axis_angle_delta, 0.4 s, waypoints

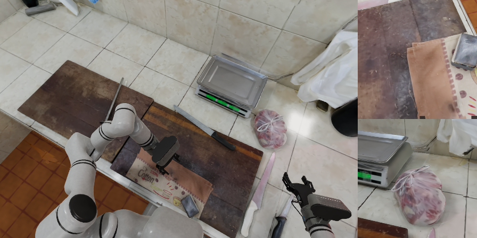R 435 -318 175, 79 22 -57, 28 -96 2, 62. L 257 125 147, -2 -44 -90, -97 22 -9, 62. Camera 130 24 927, 38 20 -90, 47 -88 0

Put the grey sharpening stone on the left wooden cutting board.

left position: -4.7 -5.5 -1.1; rotation: 0.32 0.12 -0.94 21.0
